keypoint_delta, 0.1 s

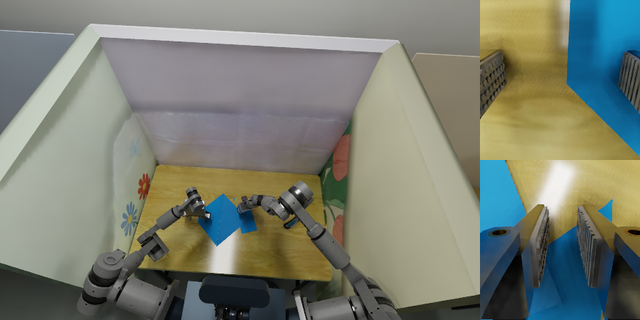R 37 1287 556, -10 95 28, 94 0 35, 19. L -210 1298 505, -5 100 1, 100 5 -7, 71. Camera 1306, 1 83 56, 100 -1 0

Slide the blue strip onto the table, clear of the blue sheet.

R500503497496500500505500503 L496504497494500496503500497
